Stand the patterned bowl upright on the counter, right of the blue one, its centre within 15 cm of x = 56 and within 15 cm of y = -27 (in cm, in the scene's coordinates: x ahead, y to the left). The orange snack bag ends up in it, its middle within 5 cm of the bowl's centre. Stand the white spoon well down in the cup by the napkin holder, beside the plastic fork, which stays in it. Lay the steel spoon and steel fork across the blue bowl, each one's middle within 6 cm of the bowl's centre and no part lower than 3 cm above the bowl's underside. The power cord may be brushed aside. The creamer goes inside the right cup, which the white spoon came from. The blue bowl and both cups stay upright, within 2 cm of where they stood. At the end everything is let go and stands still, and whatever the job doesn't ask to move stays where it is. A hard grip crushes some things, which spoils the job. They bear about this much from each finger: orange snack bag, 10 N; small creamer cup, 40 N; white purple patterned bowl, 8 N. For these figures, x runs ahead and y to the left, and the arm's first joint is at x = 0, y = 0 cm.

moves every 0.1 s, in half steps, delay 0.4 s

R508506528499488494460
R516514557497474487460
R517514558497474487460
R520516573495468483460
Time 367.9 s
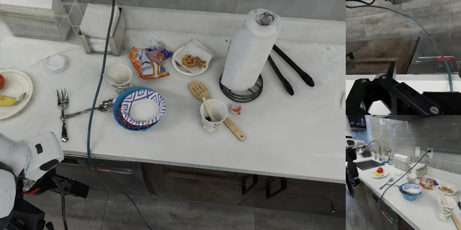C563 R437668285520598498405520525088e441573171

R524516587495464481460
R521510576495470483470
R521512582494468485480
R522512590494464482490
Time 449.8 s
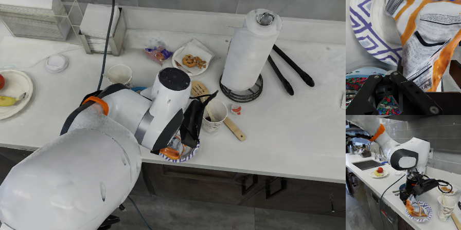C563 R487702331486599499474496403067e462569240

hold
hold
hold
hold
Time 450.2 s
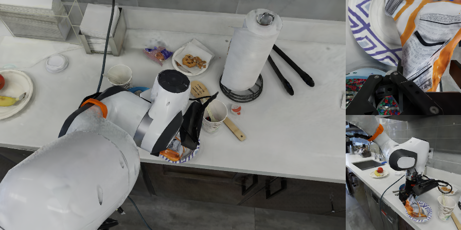C563 R487702330486599499474496404067e461569239

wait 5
R500498503500500500521
R500498503500500500521
R500498503500500500518
R500498503500500500508
hold
hold
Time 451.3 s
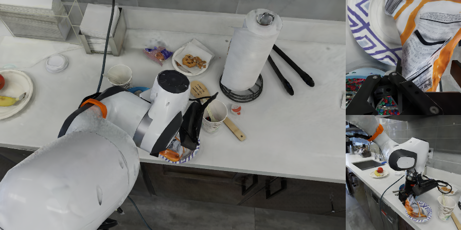C563 R487702330486599499474496404075e461569239

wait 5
R506468502
R509438502
R517414504
R526400506498504499500
R545416521498514496500
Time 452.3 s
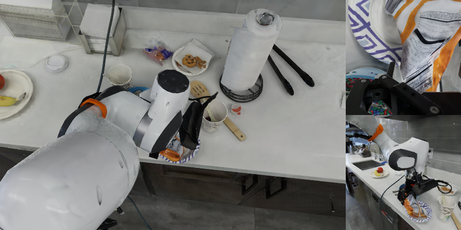C563 R487701330486599500474496404088e461568239

R559438535497524495500
R570462544495530493500
R580478550494532492500
R584490558492534491500
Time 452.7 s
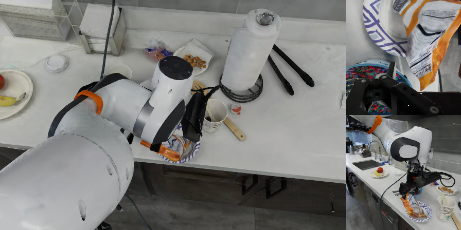C563 R489690332486599500473497404088e459567236

R587494564492534491500
R568502550492524494500
R569502551492524494500
R572500554492526494500
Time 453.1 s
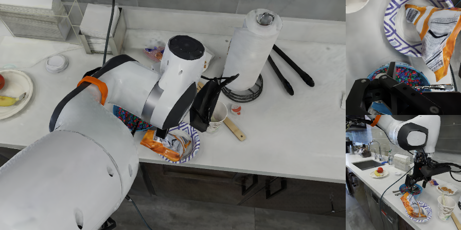C563 R496682337489599503461498408088e459567235

R578496559494530492500
R566498552494524492500
R560500546492522494500
R552504540492518494500
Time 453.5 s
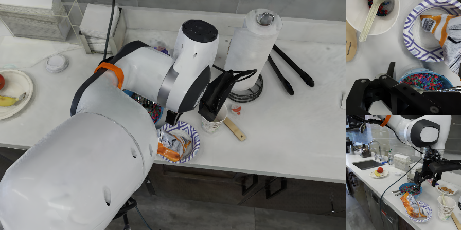C563 R506679346493600503446499416088e464570242

R548504536492516494500
R543506533494514495500
R540506527494512495500
R535508523494510495500
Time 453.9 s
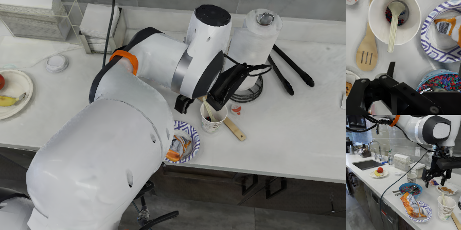C563 R514677352495600503437499423088e468574247

R532508518494508495500
R530510517494508495500
R529510516494508495500
R530510514494508495500
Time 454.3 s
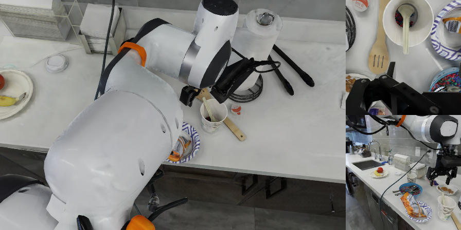C563 R519675357497600502430500428088e471577251

R525510510494506495500
R521512506494502495500
R517512504495502496500
R514512501495500496500
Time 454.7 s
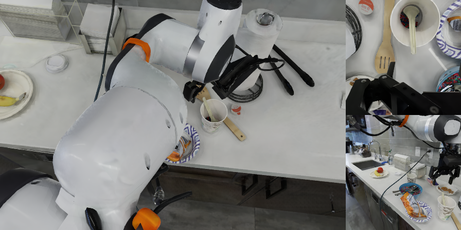C563 R522674359498600502428500431088e472578253

R514512501495500496500
R513514500495500496500
R512512502
R507510501
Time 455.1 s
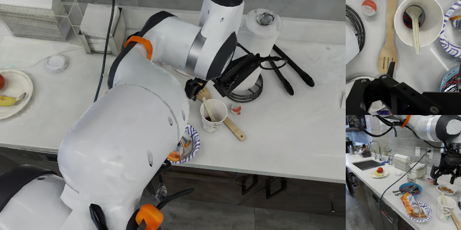C563 R523674360498600502426500432088e472580254

R504504501
hold
hold
hold
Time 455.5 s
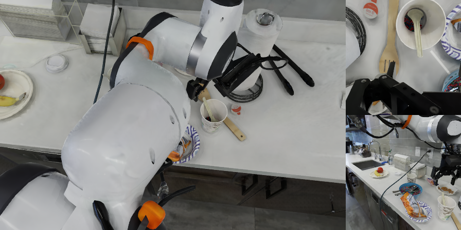C563 R524675360499600500426500432088e473580255

hold
hold
hold
hold
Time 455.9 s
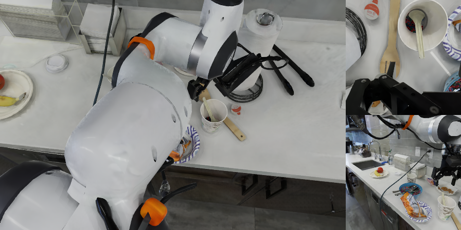C563 R525676361500600500426500432088e473581256

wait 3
R500516497500500500460
R500534497500502500460
R500534497500502500460
R500542500501502498460
R503542505501500498460
R504534508504500498470
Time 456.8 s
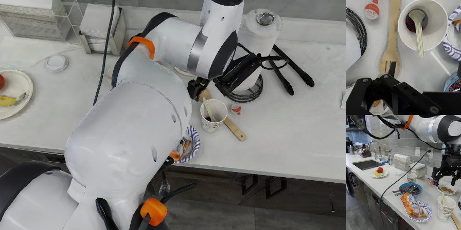C563 R525676361500600500426500432080e473581256

R505534509504500498480
R505530509505500497491
R505530509505500497500
R504530508505500497500
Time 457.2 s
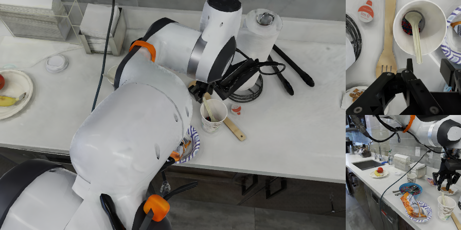C563 R524681359499600498426497433039e474582257

R504530508505500497500
R505530507505500497500
R506526508
R506520508
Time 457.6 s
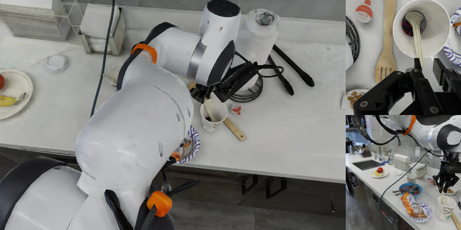C563 R524684359499600497426497433024e474583258

R505514509
R504510508
R504510508
R503508505
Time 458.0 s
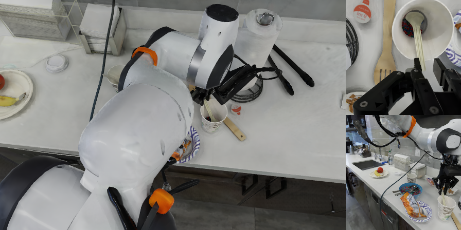C563 R524687359499600498426497433024e475583258

R502506501
hold
hold
hold
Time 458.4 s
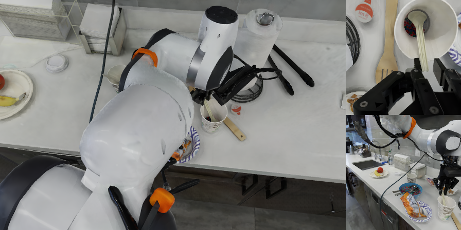C563 R524688360500600499426499433024e475583258

hold
hold
R500498500500500500476
R500498500500500500476
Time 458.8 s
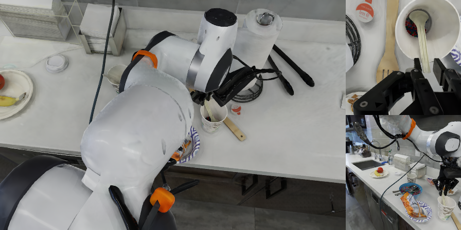C563 R525688360500600500426500433024e475583258

R500498500500500500479
R500498500500500500490
R500498500500500500491
R500498500500500500491
R500498500500500500491
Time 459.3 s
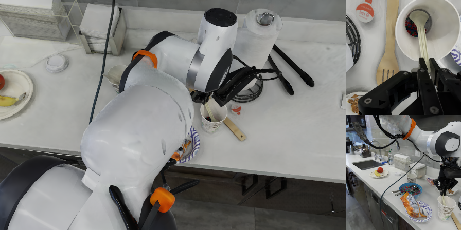C563 R525688360500600500426500433010e475583258

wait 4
R493474505
R488448511
R485422503510500500491
R481406492519500502491
R478398469533500504491
R475398451545500505491
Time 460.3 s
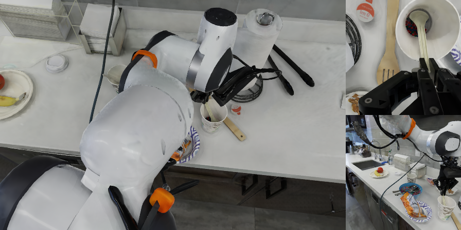C563 R525687361501600500426501433009e474583258

R476400434553496505491
R476402421554496503491
R459408423550494502491
R442416429547492500491
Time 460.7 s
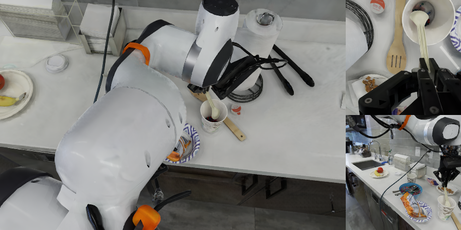C563 R524674363502599512425509435009e470577251

R417438450531490500491
R400460468518490500491
R393474482511490499491
R415486493507492501491
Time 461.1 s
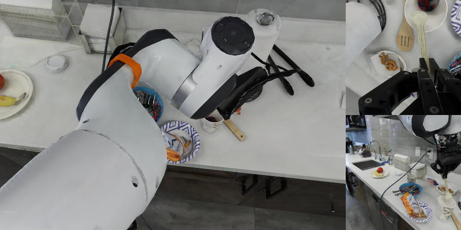C563 R522658356500593538424525440009e462567234

R417488497507492501491
R419486498506494502491
R409482501506494502491
R423482502505496504491
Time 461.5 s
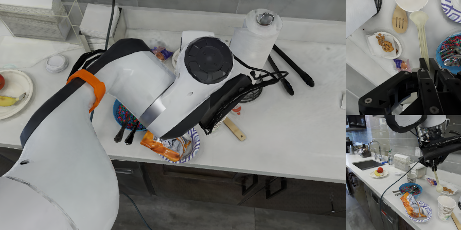C563 R509650352498588547426531440009e452563223

R419480501505496504491
R416480501506496505491
R406480501506496505491
R422484501505496504491
